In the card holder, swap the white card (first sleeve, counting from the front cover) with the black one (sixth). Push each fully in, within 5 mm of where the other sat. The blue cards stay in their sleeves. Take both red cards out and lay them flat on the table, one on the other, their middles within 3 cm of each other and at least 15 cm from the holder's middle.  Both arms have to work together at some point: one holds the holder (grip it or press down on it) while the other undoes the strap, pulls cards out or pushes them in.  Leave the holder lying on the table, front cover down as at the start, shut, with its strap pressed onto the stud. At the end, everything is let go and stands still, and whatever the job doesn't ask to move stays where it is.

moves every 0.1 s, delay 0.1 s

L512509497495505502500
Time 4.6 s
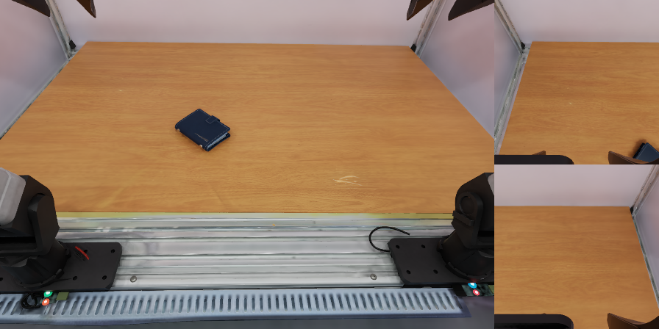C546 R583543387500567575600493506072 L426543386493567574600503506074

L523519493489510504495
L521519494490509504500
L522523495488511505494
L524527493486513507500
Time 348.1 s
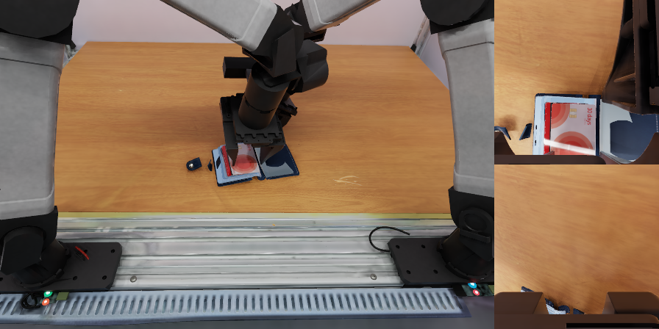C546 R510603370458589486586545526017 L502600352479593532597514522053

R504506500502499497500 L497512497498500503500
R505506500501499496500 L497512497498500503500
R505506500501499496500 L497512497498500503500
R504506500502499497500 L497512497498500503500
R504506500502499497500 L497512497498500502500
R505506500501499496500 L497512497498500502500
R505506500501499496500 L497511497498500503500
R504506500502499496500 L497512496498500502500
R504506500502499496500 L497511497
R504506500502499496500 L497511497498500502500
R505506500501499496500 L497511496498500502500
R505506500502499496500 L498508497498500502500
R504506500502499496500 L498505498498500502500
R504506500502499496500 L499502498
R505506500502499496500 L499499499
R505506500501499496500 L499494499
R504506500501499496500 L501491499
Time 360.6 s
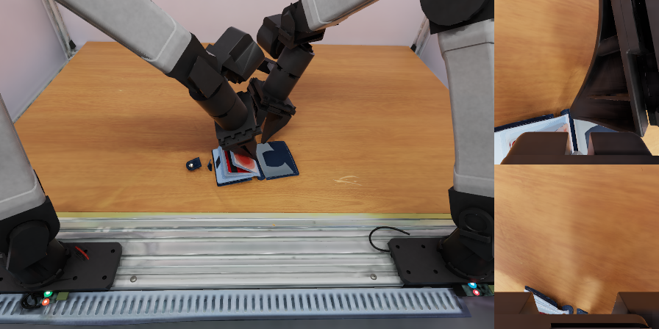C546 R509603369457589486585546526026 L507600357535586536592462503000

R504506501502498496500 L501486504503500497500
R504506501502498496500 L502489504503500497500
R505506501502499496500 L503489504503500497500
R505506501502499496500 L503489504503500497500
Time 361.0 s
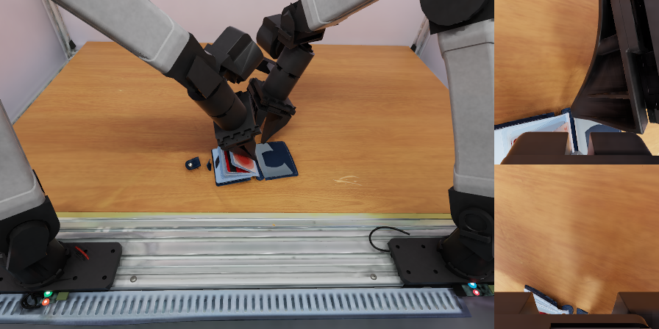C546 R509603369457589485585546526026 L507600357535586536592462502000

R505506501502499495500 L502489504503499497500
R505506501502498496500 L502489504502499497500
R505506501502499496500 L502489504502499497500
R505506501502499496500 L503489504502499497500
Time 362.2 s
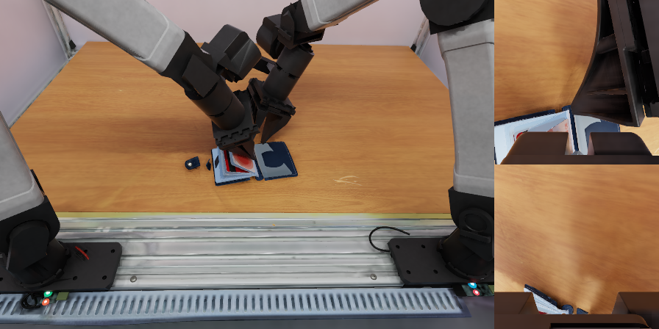C546 R509603369457589485585546526026 L506599356535586537592461502000

R505506501502499496500 L505495504
R505506501502499495500 L505495504
R505506501502499495500 L504495504
R505506501502499496500 L504496504
R505506501502499496500 L504496504
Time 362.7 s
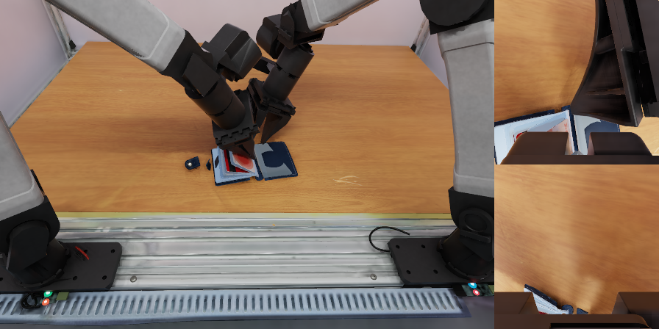C546 R509603369457589485585546526026 L506599356535586537592462501000

R505506501502499496500 L504496503
R505506501502499495500 L503497502
R505506501502499495500 L502498501
R505506502502499496500 L502498501
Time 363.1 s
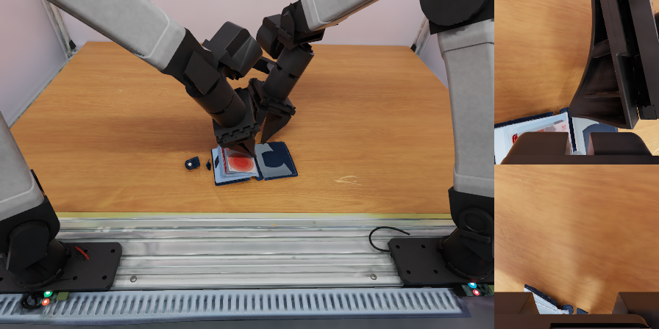C546 R509603369457589485585546526026 L506598357535586538592461501000

R505506501502499496500 L502499501
R505506501502499496500 L502499501
R505506501502499496500 L502499500
R505506501502499496500
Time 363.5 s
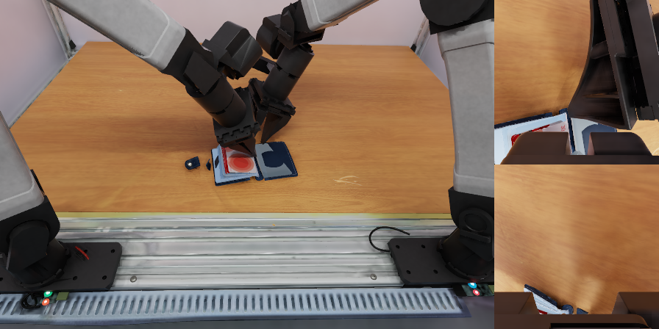C546 R509603369457589485585546526026 L507598357536585538592461501000

R505506501502499496500
R505506501502499495500 L500500500
R505506501502499495500 L498500499
R505506501502499496500 L497500499
R505506501502499496500 L496501498
R505506501502499496500 L496502498
R505506501502499496500 L495503498
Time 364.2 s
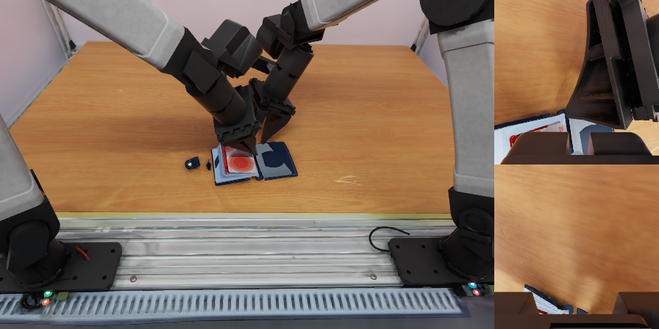C546 R509603369457589485585546526026 L507597358536585539592460501000

R505506501502499496500 L495504498
R505506501502499496500 L495505497
R505506501502499496500 L495504498
R505506501502499496500 L495504498
R505506501502499496500 L495505498
R505506501502499496500 L495505497
R505506501502499496500 L496504497
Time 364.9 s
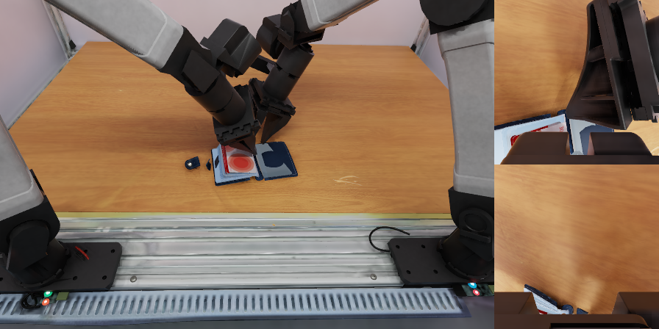C546 R509603369457589485585546526026 L506597358536585539592460501000

R505506501502499496500 L498502498
R505506501502499496500
R505506501502499496500
R505506501502499496500
R505506501502499496500
R505506501502499496500
R505506501502499496500 L499501499
R505506501502499496500 L499502499
R505506501502499496500 L499503499
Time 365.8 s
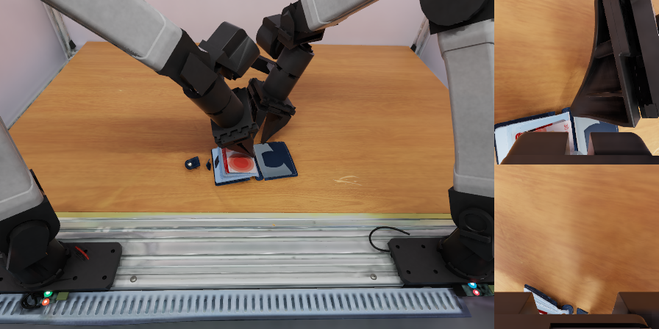C546 R509603369457589485585546526026 L506598357536585538592461502000

R505506501502499496500 L499503499
R505506501502499496500 L499504499499500501500
R505506501502499496500 L499505499
R505506501502499496500 L499505499
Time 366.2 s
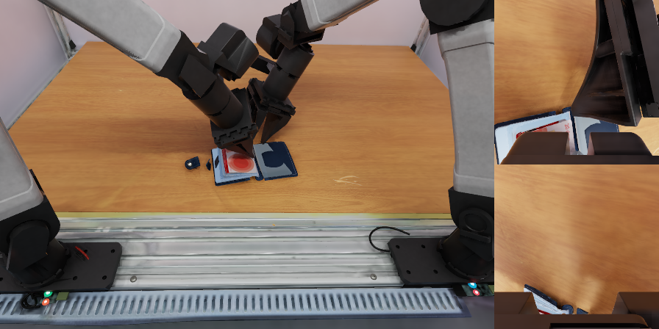C546 R509603369457589485585546526026 L505598357536585538592460502000

R505506501502499496500 L499505499
R505506501502499496500 L499505499
R505506501502499496500 L499505499
R505506501502499496500 L499505499
R505506501502499496500 L499505499
R505506501502499496500 L499505499
R505506501502499496500 L499505499
R505506501502499496500 L499504499
R505506501502499496500 L499504499
R505506501502499496500 L499504499
R505506501502499496500 L499504499
R505506501502499496500 L499504499
R505506501502499496500 L499503499
R505506501502499496500 L499503499
R505506501502499496500 L499503499
R505506501502499496500 L499503499
R505506501502499496500 L499503499
R505506501502499496500 L499505499
R505506501502499496500 L499506499
R505506501502499496500 L499507499499500502500
R505506501502499496500 L497509498498500503500
R505506501502499496500 L496508498498500503500
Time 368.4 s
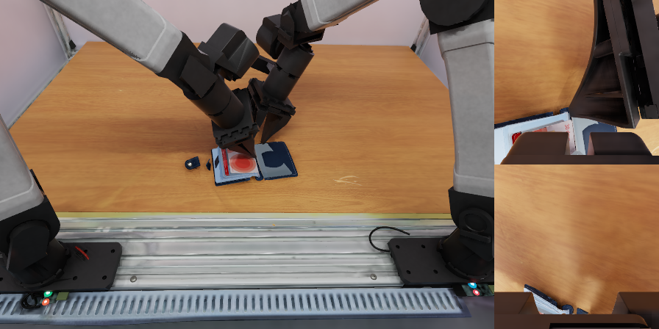C546 R509603369457589485585545526026 L506598357537585538591459502000

R505506501502499496500 L496508497498500503500
R505506501502499496500 L496508497499500503500
R505506501502499496500 L496508497499500503500
R505506501502499496500 L495508497499500503500
R505506501502499496500 L495508497499500503500
R505506501502499496500 L495508497499500503500
R505506501502499496500 L495508497499500503500
R505506501502499496500 L495508497499500503500
R505506501502499496500 L495508497499500503500
R505506501502499496500 L495508497499500504500
R505506501502499496500 L495508497499500503500
R505506501502499496500 L496508497499500503500
R505506501502499496500 L495508497499500503500
R505506501502498496500 L495508497499500503500
R505506501502499496500 L495509497499500504500
R505506501502499496500 L495511497498500504500
R505506501502499496500 L495511497498500504500
R505506501502499496500 L495513497498500505500
R505506501502499496500 L495513497498500505500
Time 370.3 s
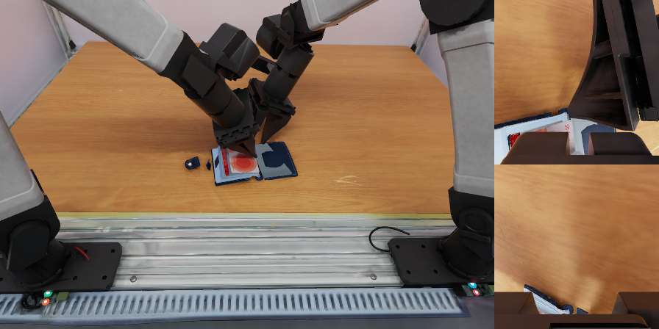C546 R509603369457589485585545526026 L507598357538585537591459502000

R505506501502499496500 L494512497498500505500
R505506501502499496500 L494512496499500505500
R505506501502499496500 L493512496499500504500
R505506501502499496500 L493512496499500505500
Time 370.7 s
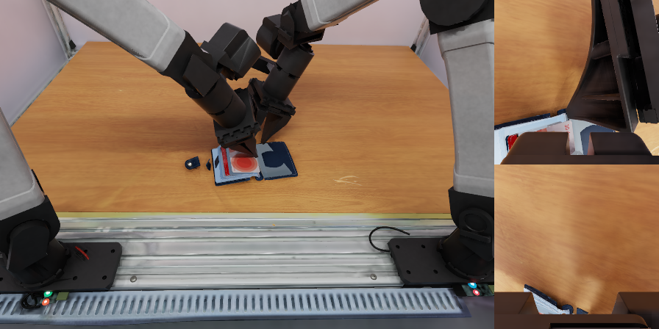C546 R509603369457589485585545526026 L507599357538585537591459502000

R505506501502499496500 L493512496499500505500
R505506501502499496500 L493512496499500505500
R505506501502499496500 L493512496499500505500
R505506501502499496500 L493512496499500505500
R505506501502499496500 L493512496499500505500
R505506501502498496500 L493512496499500504500
R505506501502499496500 L493512496499500505500
R505506501502499496500 L493512496499500505500
R505506501502499496500 L493512496499500505500
R505506501502498496500 L493512496499500505500
R505506501502498496500 L494512496499500505500
R505506501502499496500 L495512496499500505500
R505506501502499496500 L496511497499500505500
R505506501502499496500 L497511497499499505500
R505506501502498496500 L496510497499499504500
R505506501502498496500 L496505498500499503500
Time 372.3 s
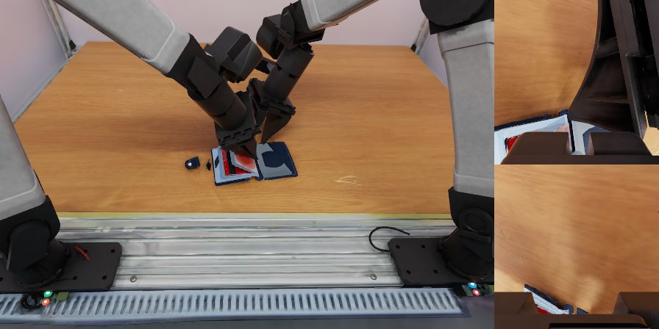C546 R509603369457589485585546526027 L507601357536586535592460503000

R505506501502499496500 L496503499501500503500
R505506501502499496500 L496502499501500503500
R505506501502499496500 L496502499501500503500
R505506501502498496500 L496502499501500503500
R505506501502499496500 L496502499501500503500
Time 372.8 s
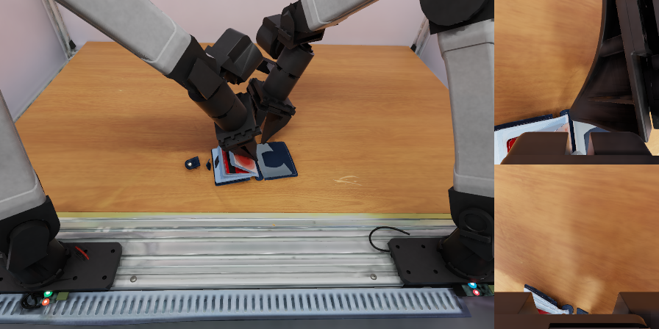C546 R509603369457589485585546526027 L507601357536586535592460504000

R505506501502499496500 L497502499
R505506501502499496500 L497501500
R505506501502499496500 L498501500
R505506501502498496500 L498501500
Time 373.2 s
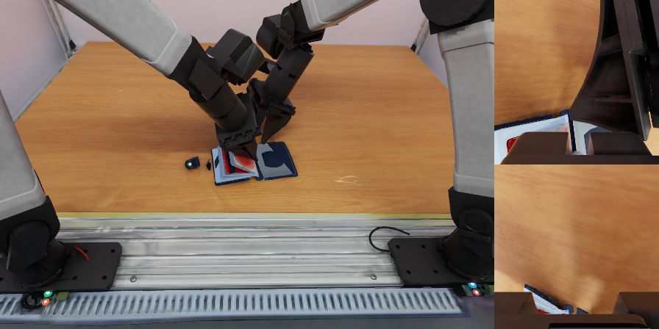C546 R509603369457589485585546526027 L507601357535586536592461503000

R505506501502498496500 L498501500
R505506502502499496500 L498501500
R505506501502499496500 L498501500
R505506501502499496500 L498500500
R505506501502498496500 L498500500
R505506501502499496500
R505506501502499496500 L500499500
R505506501502499496500 L501497500
R505506501502498496500 L503495501
R505506501502499495500 L504494501
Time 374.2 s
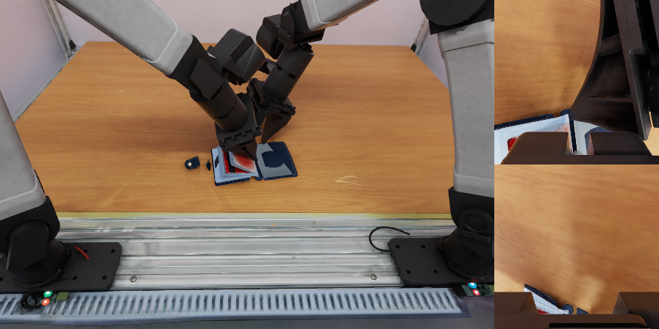C546 R509603369457589485585546526027 L507601357534587536593462504000

R505506502503499496500 L504491501
R505506502503499496500 L504488502
R505506501502499495500 L504486503
R505506501502498495500 L504484503501501497500
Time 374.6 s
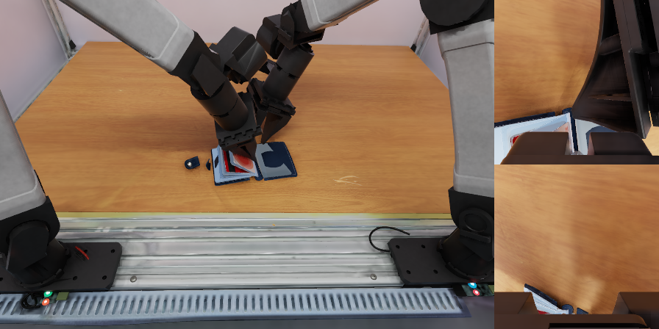C546 R509602369457589485585546526027 L506601357532588536593465504000

R505506502503498496500 L502485503502501496500
R505506502503498496500 L501486502502501496500
R505506502503498496500 L500487502502501495500
R505506502503499496500 L501487502502501495500
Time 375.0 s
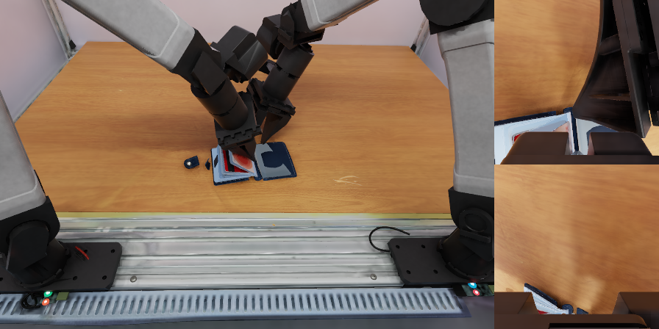C546 R509602369457589485585546526027 L506600357531588535594466503000

R505506502503499495500 L501488501501501496500
R506507502503499495500 L501488501501500496500
R506506502503499495500 L502488502501500495500
R505506502503499495500 L502488502501500495500
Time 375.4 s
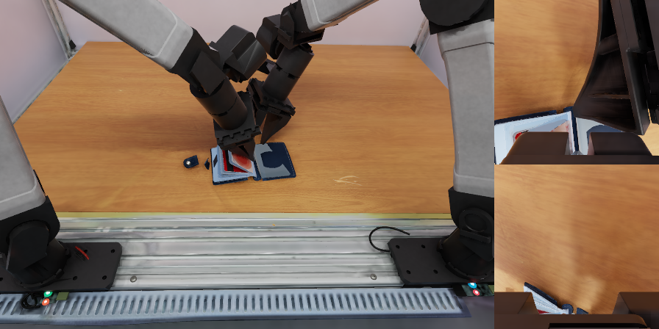C546 R509602369457589485585546526027 L506600356531588535594466503000

R506506502503499496500 L502490502500500496500
R506506502503499495500 L502492502500500497500
R506507502503499495500 L503494502
R506507502503498496500 L505495502
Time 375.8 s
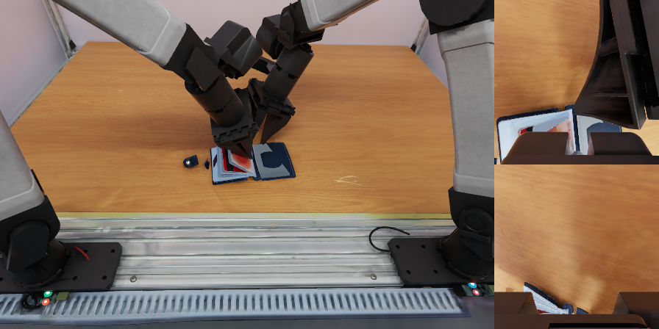C546 R509602369457589485585546526027 L505598356532588535594465503000

R506506502503498496500 L505496502
R506506502503499495500 L505496501
R506506502503499495500 L505496501
R506506502503499496500 L505496502
R506506502503499496500 L504497502
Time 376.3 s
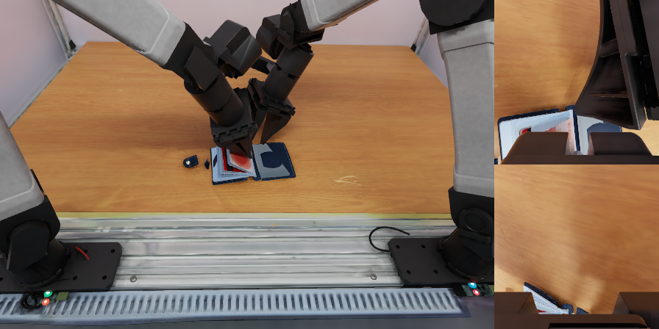C546 R509602369457589485585546526027 L504598356532588535594465503000

R506506502503499495500 L504497502
R506506502503499495500 L504497502
R506506502503499496500 L504497502
R506506502503499496500 L503497501
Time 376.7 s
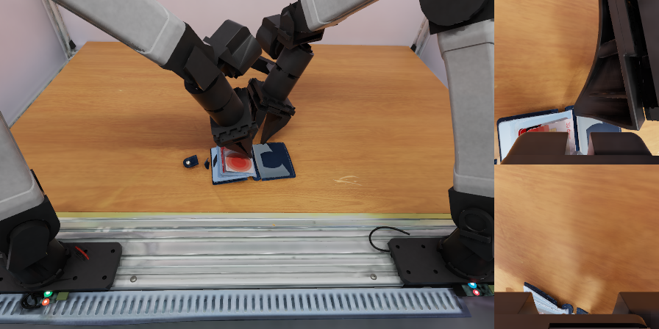C546 R509602369457589485585546526027 L505598357532588535593464503000

R506506502503499496500 L503497501
R506506502503499495500 L503497501
R506506502503498495500 L503498501
R506506502503499496500 L503498501
R506506502503499496500 L502498501
R506506502503499496500 L502498501
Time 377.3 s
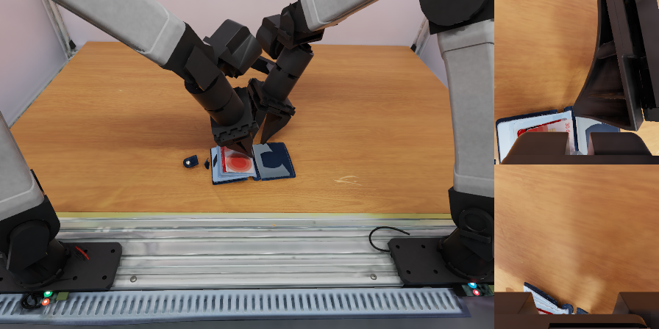C546 R509603369457589485585546526027 L505598357533587536593464503000

R506506502502499495500 L502498501
R506506502503499496500 L501499500
R505506502503499496500 L501499500
R506506502503499496500
R506506502503499496500
R506506502503499495500
R506506502503499495500
R505504502503499496500
R504501502503499496500
R503499502503499496500
R502496502503499496500
R504492503503499496500
R506488505503499496500
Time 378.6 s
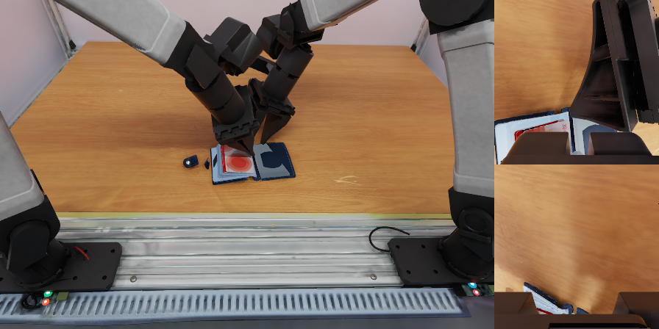C546 R509602369457589485585545526027 L505597357534587536593463503000

R508484505503499497500
R507480508504499499500
R499480509504501504495
R492479508504502509495
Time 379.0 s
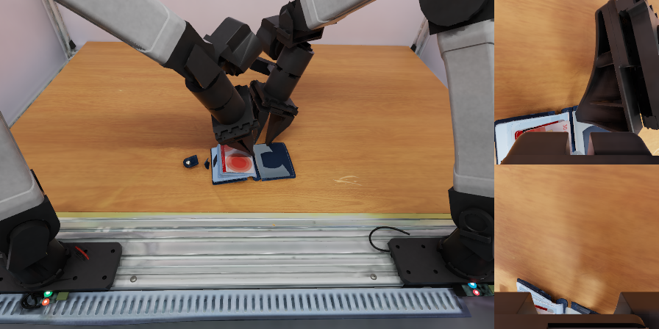C546 R511602367462591483587541525027 L505597357534587536593463503000

R487478507503504513488
R483476505502506516500
R480475504502507517490
R476473503501507518500
